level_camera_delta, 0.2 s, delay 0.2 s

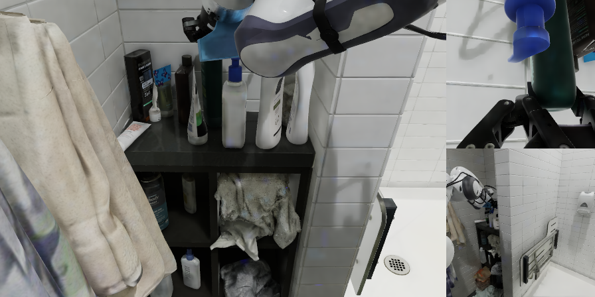R -27 196 747, -19 62 76, -97 0 -24, 41. Camera 397, 0 54 84, 100 0 0

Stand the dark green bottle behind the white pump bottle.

R500488498500500501460
